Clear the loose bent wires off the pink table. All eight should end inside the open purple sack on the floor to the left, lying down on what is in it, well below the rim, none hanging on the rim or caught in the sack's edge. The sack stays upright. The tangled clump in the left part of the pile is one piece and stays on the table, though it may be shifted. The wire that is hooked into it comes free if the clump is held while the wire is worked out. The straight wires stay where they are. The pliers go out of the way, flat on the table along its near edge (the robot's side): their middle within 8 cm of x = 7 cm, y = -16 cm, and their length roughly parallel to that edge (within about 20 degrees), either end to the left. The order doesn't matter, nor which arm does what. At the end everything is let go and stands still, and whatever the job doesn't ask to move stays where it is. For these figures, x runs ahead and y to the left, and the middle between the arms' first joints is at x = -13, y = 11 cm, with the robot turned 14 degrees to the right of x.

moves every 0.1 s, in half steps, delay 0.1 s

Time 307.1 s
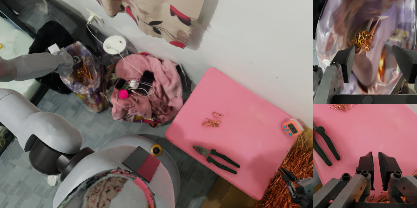C580 R613717224473571565593500538011e572655110 L390808361486594532587496550055e370663299

L516470485
L507490496
L504500496
L503500497
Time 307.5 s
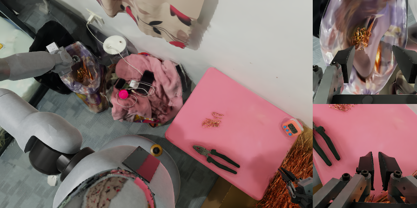C580 R613717224473571565593500538011e572655110 L392802359487594532587496549055e368657298

L503500497
L503500497
hold
hold
hold
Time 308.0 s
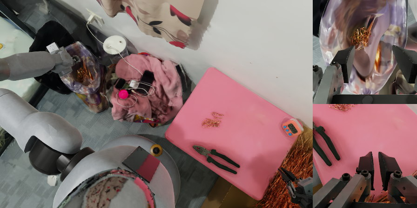C580 R613717224473571565593500538011e572655110 L392802358487594532587496549055e368657298

hold
hold
hold
hold
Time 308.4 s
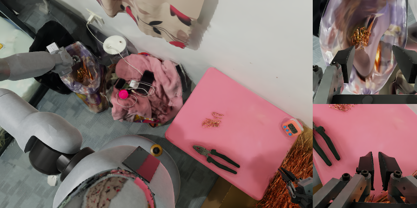C580 R613717224473571565593500538011e572655110 L392802358487594532587496549055e368657298

hold
hold
hold
hold
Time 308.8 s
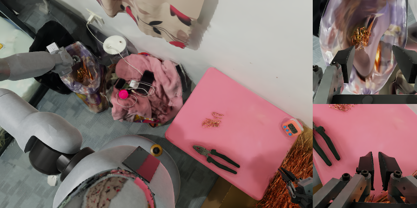C580 R613717224473571565593500538011e572655110 L392802358487594532587496549055e368657298

hold
hold
hold
hold
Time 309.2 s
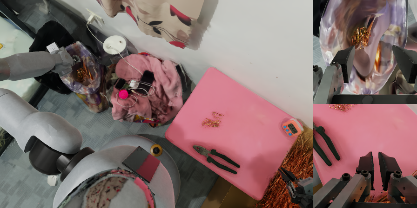C580 R613717224473571565593500538011e572655110 L392802358487594532587496549055e368657298

done
